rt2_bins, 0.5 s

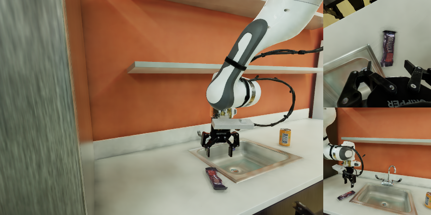R 435 22 98, 2 2 -100, 36 93 2, 84. Camera -54 463 398, 92 -36 -14, -37 -93 -3

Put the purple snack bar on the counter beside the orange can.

0 125 134 127 127 130 125 0
